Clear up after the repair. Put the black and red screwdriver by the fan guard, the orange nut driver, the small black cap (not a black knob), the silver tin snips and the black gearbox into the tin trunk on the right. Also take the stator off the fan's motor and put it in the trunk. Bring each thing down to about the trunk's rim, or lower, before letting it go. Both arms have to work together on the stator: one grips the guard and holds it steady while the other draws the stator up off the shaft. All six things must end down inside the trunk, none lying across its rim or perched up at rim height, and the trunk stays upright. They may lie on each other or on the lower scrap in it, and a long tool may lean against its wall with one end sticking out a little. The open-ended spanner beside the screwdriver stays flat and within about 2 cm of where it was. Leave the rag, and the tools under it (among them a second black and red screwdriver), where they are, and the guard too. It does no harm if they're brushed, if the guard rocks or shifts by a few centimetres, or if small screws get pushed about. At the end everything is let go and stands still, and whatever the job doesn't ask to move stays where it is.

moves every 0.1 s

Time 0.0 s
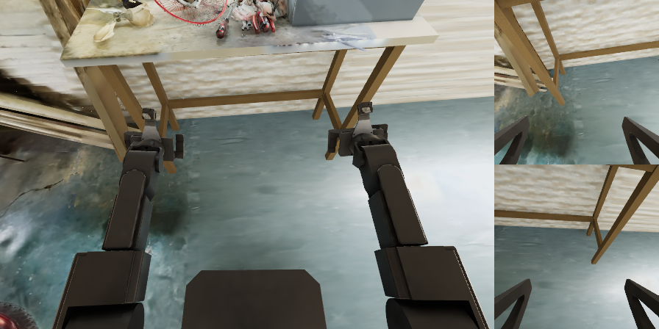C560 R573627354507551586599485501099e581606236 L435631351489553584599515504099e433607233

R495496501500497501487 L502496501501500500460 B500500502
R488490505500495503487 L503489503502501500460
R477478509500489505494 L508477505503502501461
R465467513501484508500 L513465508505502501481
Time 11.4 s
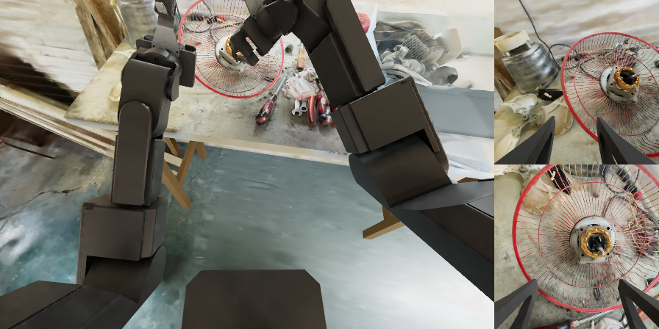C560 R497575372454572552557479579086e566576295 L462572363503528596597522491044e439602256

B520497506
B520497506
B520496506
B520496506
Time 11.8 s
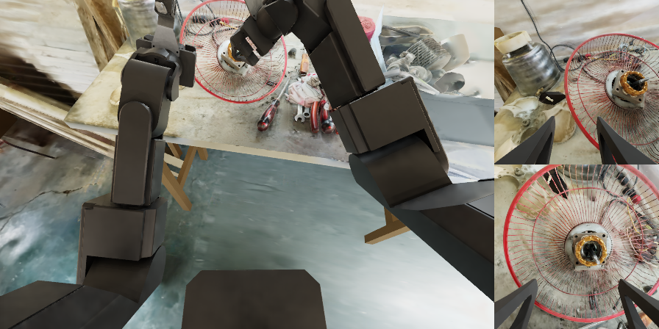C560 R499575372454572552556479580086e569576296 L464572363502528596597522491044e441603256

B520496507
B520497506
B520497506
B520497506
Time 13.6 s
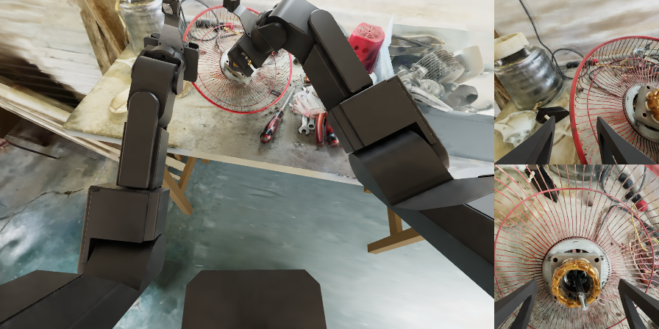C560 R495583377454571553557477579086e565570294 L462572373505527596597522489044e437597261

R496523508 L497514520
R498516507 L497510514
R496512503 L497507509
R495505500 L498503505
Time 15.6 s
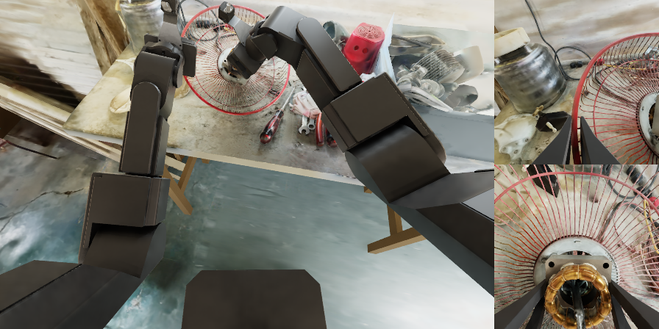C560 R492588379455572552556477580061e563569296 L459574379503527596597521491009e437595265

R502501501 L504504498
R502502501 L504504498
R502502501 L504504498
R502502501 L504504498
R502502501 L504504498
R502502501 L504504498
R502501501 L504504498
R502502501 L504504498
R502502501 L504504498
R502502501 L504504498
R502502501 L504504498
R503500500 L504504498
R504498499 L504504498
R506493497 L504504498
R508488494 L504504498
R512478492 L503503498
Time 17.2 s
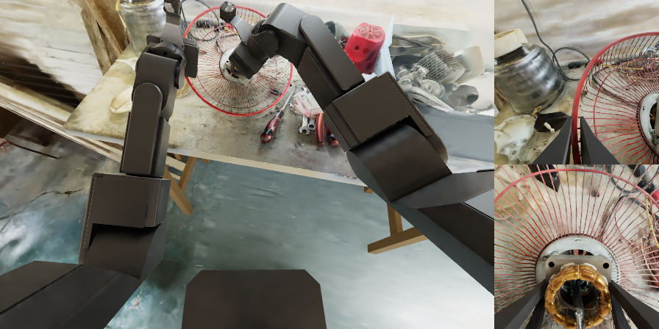C560 R494588378457575550556479580061e565569296 L461574378505527596597522489009e438595265

R513466490503499503490 L499503499
R515458489505499503490 L495501501
R518452489506500502490 L494500502
R519441487504502503490 L494500501
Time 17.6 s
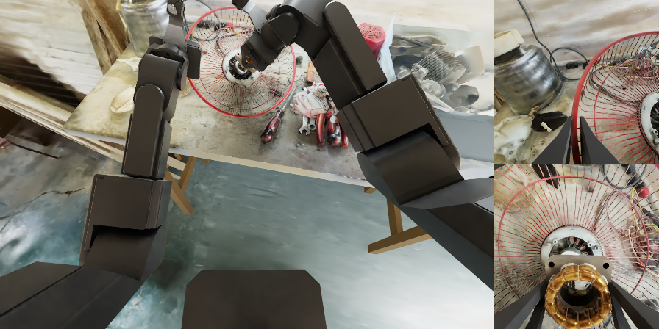C560 R502578373458577549557480580061e570570294 L462575378506527596597522488009e438595264

R514430485504502504490 L496501501
R529431487505505504490e525486504 L496501501
R549438489505509504490e541483500 L497500501
R569462490504510499490 L497500501
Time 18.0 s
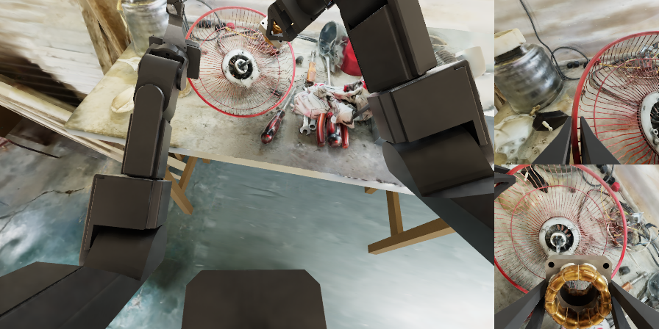C560 R518560368462578551566484573061e581566293 L462575378505527596597522489009e438595264

R567478488502509501490 L497500501
R566485488501509503490e553493477 L498500501500499500537
R568487487501509502490e558487475 L498500501500499500537
R574491488501510497490 L500498501501500500528
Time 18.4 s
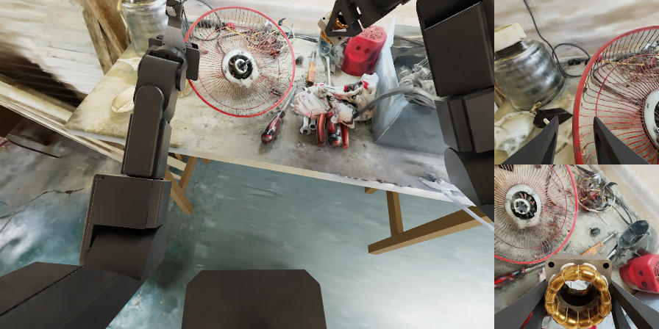C560 R548558364470580552578488562061e601562284 L461576378504528596597521489040e438595264

R565490487500509500490 L501494500501500500508
R564489488500509502490e546482470 L501494497
R569488488501509500490e548475467 L501491495
R574491488500510497490 L502487487
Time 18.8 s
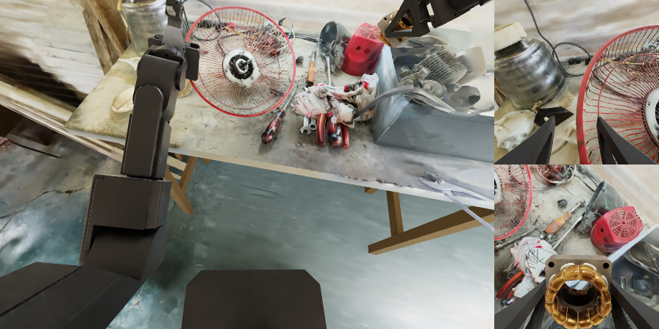C560 R577557360477582553586491550061e619555272 L461576377504529595597521489044e438595264

R567495489498510500490 L502484481
R567495491498510502490e532474469 L503477472
R572495491498511501490e534467468 L504470466
R580494490497512497490 L499466460504501500500
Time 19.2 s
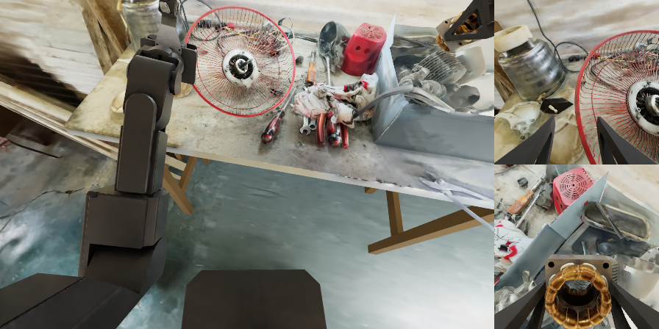C560 R605557356484584551593495537061e631546260 L462570366504531595597521489044e437598258

R571494492498510500490 L493465457505501500500
R568493493499511501490 L483469454504501499500
R573490492499512501490e516468483 L479471453503501498500
R574488492499512501490e514465487 L478471452503501498500
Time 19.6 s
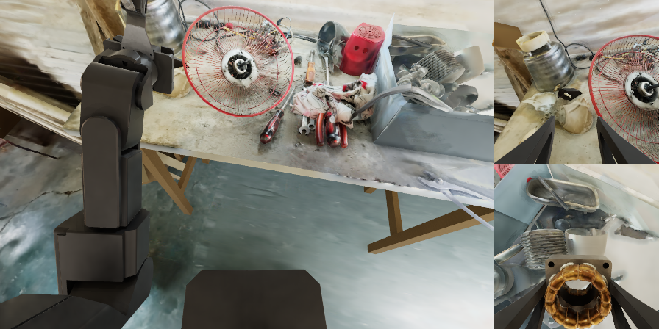C560 R633557353490586549597498523061e637537253 L454561349502530595597522491044e431600249

R578491490497512498490 L480471452503503498500
R571507492496512501490 L483473456504503499500
R568516493496513501490 L484476461504501500500
R548539494496512502490 L493483472502503499500
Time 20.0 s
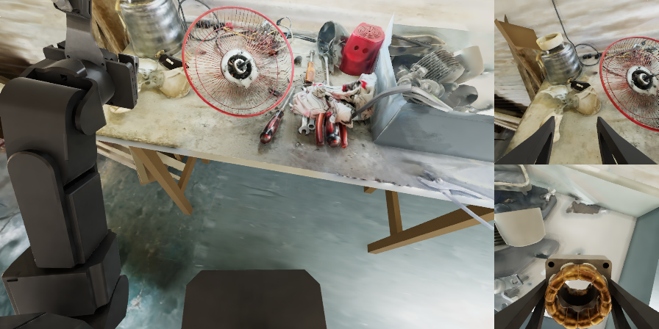C560 R662560348499589546600498505061e638530253 L445554334502529596597522492044e424600241

R527556498497511503490 L498486481502503499500
R504570501496506501490 L501491490
R493575502495505501490 L505495494501503498500
R491557501497501500490 L506498496501503498500
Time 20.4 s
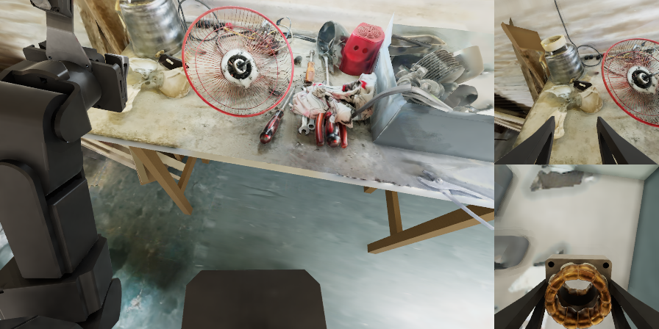C560 R667587347503591541600500493061e636536256 L443552331501528596597523492044e422599240

R493537503 L506497497501503499500
R496518503 L506498497500503499500
R497511502 L506497497501503499500
R496505503500499500526 L504497498
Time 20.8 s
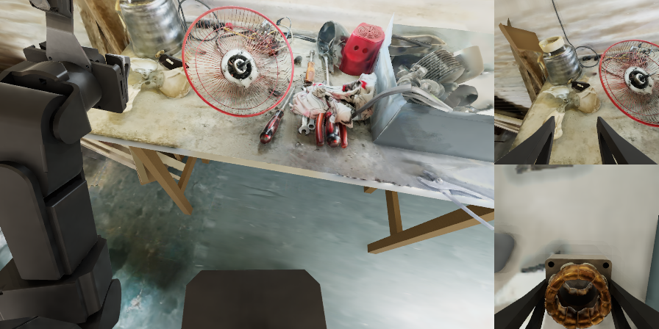C560 R668595347503591541600500492062e635539257 L444551331503527596597522491044e422599239

R495501503500499500526 L502498499
R493499505501498500523 L502500499
R492499505501497500505
R492499505
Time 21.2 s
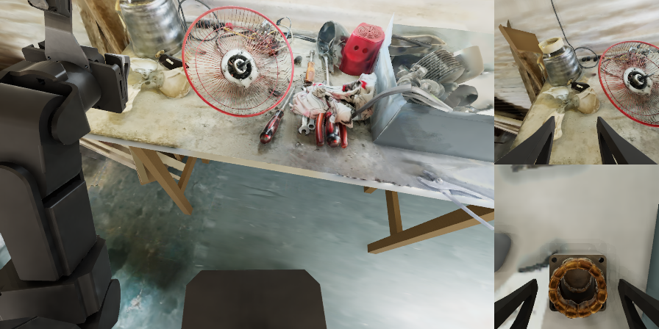C560 R668596347504591541600500492085e635539257 L445551331504527596597522490044e421599239

R492499505
R494499504
R494499504
R496499503
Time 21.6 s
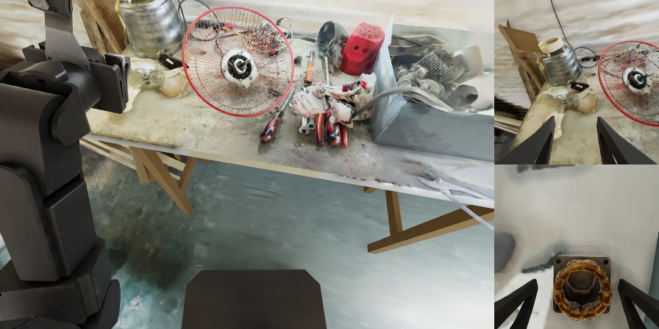C560 R667596347503591541600500493085e635539258 L445551331504527596597522490044e421599239

R497499502
hold
hold
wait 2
R500493500501499499500
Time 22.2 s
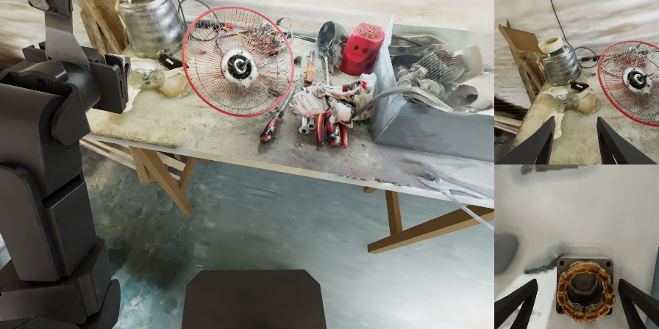C560 R666595348503591542600500494085e635539257 L445551331504527596597522490044e421599239

R500486500502497498500
R502468499505494494500
R507451497508493492500
R507437496510489490500
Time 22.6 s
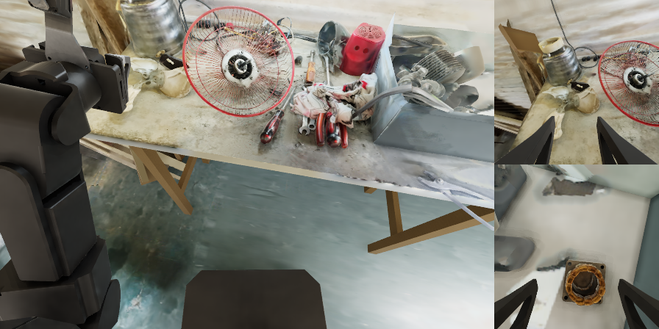C560 R665582349505587548600492505085e638535253 L445551331504527596597522490044e421599239

R502430498511487489500
R489430497512485488467
R477429497513481488467
R456450494511477488481
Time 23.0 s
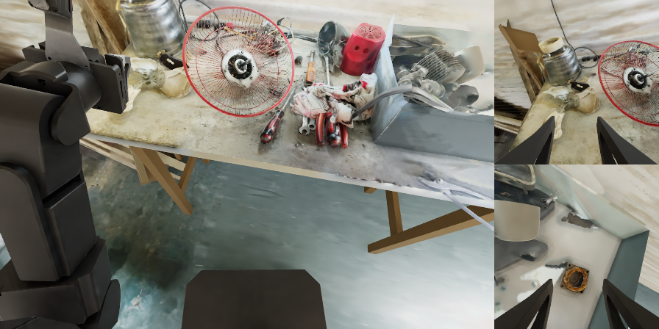C560 R658557348504578563593474526051e642528244 L445551331504527596597522490044e421599239

R442469493509477490500
R431489489504476491500e504500482
R430494489504477492500e502504488
R430495490504478493500
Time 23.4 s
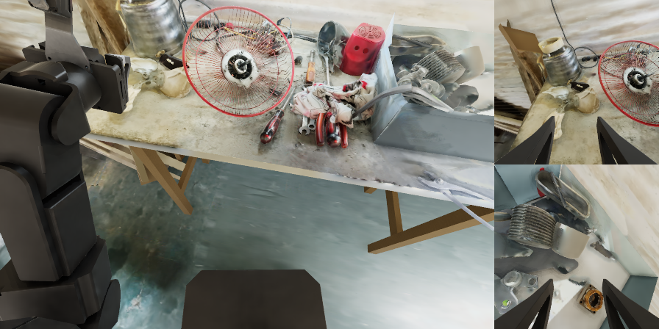C560 R631553345491573567577462552051e643527238 L445551331504527596597522490044e421599239

R431496489504478492500
R431495490505478492500
R430499489503478493500
R427501490503477494500
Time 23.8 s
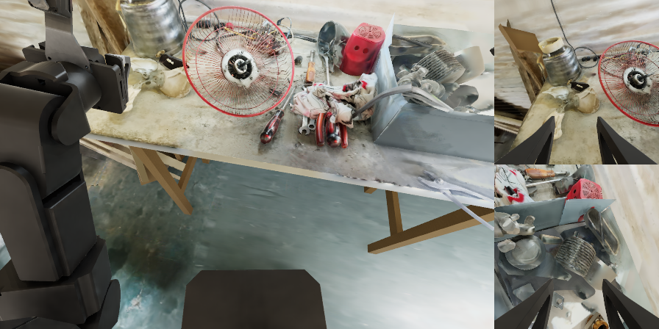C560 R604552341478572566553452570051e642530240 L445551331504527596597522490044e421599239

R427500491504477494500
R429499490504478493500
R429499490504478493500
R428499490504477494500
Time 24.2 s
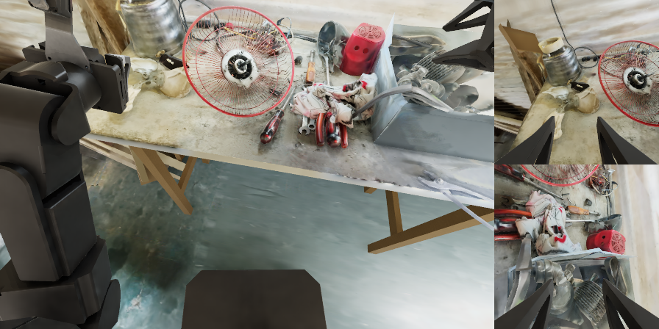C560 R576552338465571560524444580052e638536251 L445551331504527596597522490044e421599239

R429499491504478494500
R430499491504479493500
R430499491504478493500
R430499490504478494500
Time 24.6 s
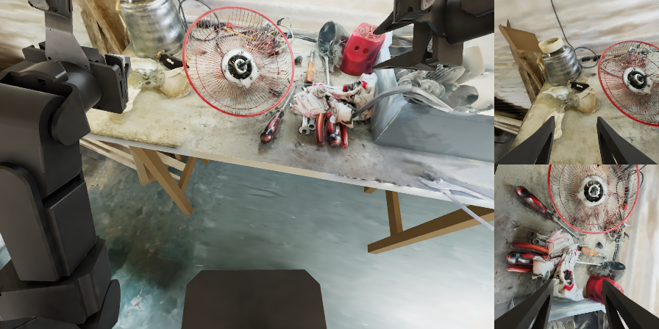C560 R548552334454573552493439579052e627541269 L445551331504527596597522490044e421599239

R431500491503478494500
R432502491503478492500
R433503493502479491500
R444514496499481486500
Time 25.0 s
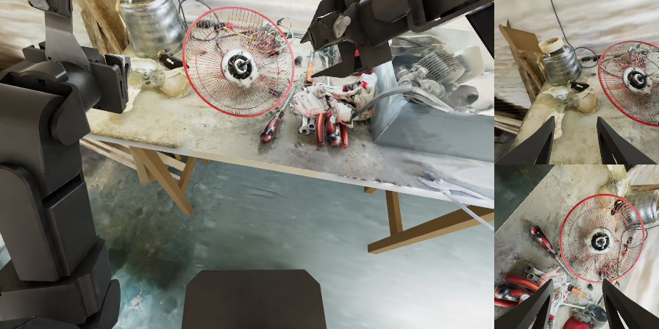C560 R520553329449577539460439568052e611539289 L445551331504527596597522490044e421599239

R455524499496484480500
R472533502493488476500
R483536506492492474500
R495540508492496473500e461452525
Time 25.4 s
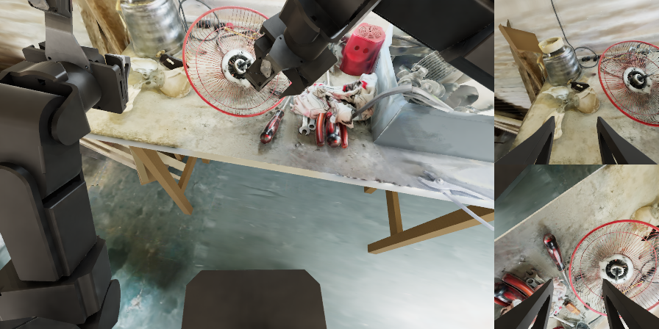C560 R508565327472593523430464561052e592528304 L445551331504527596597522490044e421599239

R500541509493496472500e456450522
R508535511496498473500
R505533508494500477500
R505525507496500484500
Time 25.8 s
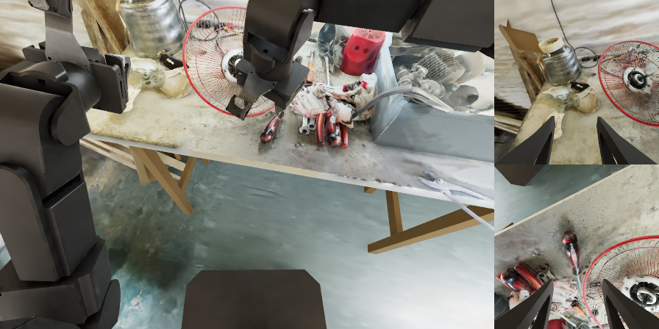C560 R508577328501599516419492558052e577514311 L445551331504527596597522490044e421599239

R504516508498501490500e475479505
R504505507499502496500e488480501
R506498510503502496500
R502501504
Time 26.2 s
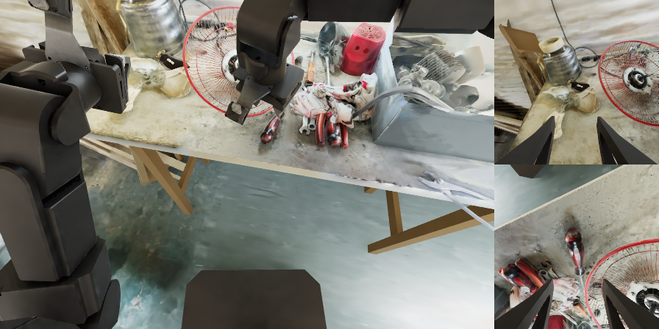C560 R509580330510598515418500557052e571508312 L445551331504527596597522490044e421599239

R500502502
R501502502
R501502502
R501502502
hold
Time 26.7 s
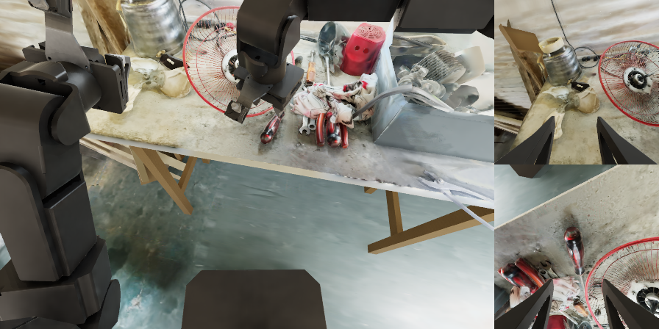C560 R509580330510598515419500558052e571508312 L445551331504527596597522490044e421599239

hold
hold
hold
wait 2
R500505499501499499500
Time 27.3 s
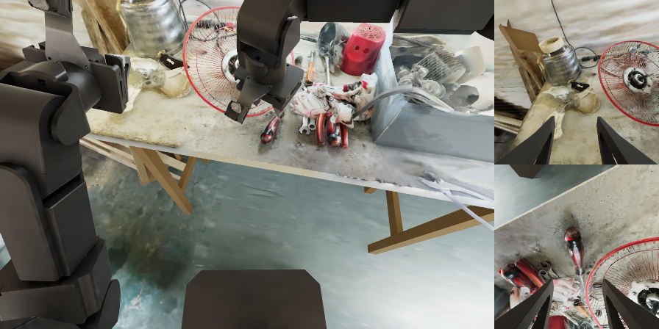C560 R509581330510598514419500558052e570509312 L445551331504527596597522490044e421599239

R500510499503497498500
R501523497507491496500
R502533494510486494500
R499536489505487496500e495524501
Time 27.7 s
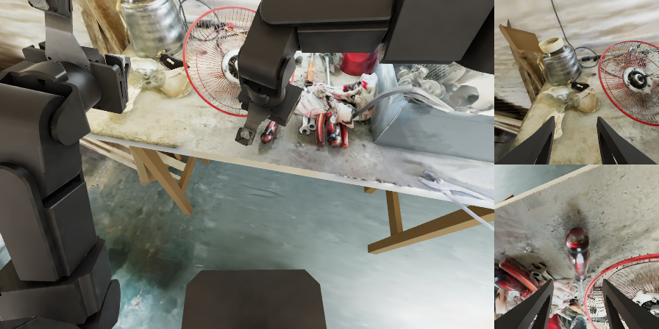C560 R512593331516595526413501550052e570517312 L445551331504527596597522490044e421599239

R496531493503491499500e495519500
R501520503504495499500
R502519501
R502515500
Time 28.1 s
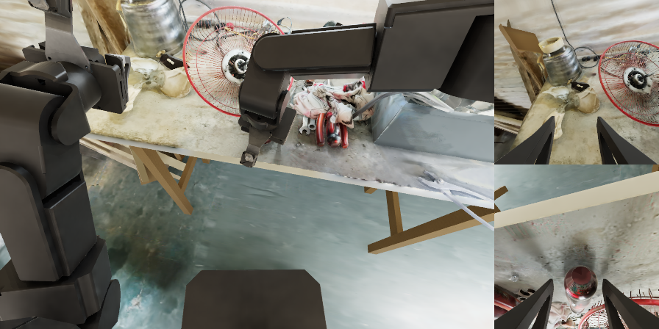C560 R512603330516594530410501543052e568524312 L445551331504527596597522490044e421599239

R501504505e498496501
R500499506e498490501
R504497506
R501497504
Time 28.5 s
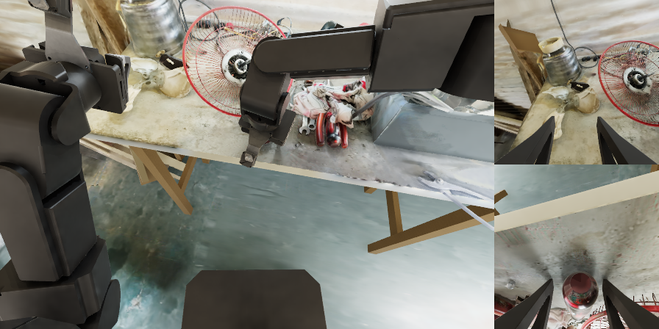C560 R512604331515594529410500544052e568524312 L445551331504527596597522490044e421599239

R501498503
R501498503
R501498503
R500498502
R501498502
R500498502
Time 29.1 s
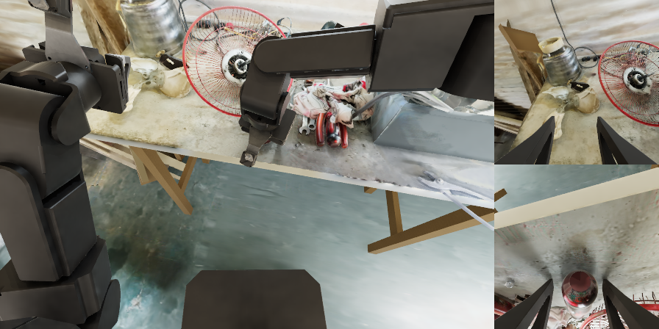C560 R512604331515594530410500544052e568524312 L445551331504527596597522490044e421599239

R500498501
R500499501
hold
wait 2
R501500500500500500460
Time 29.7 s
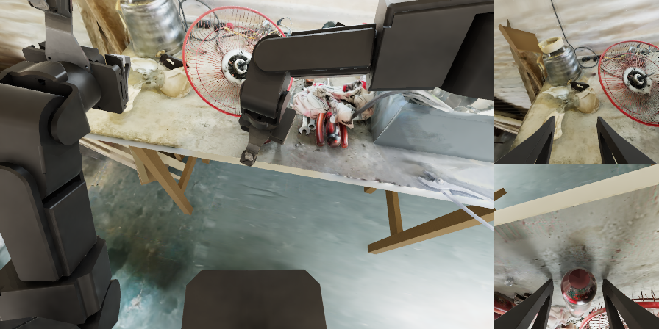C560 R512603332515594530410500544052e568524312 L445551331504527596597522490044e421599239

R501500500500500500460
R500500500500500500463
R500500500500500500473
R500500500500500500473
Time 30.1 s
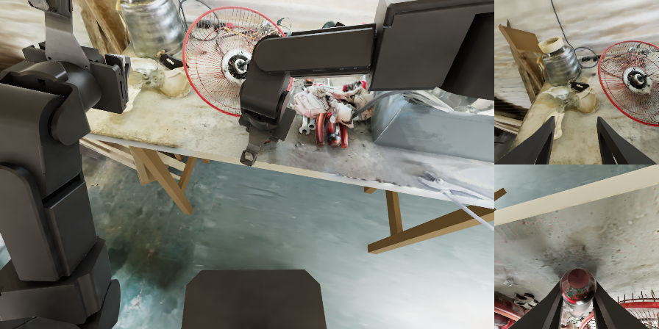C560 R512603332515594530410500544028e568524312 L445551331504527596597522490044e421599239

R500500500500500500473
R499499497
R497499495499500500490
R494498487497500501490
R490496482497499501490
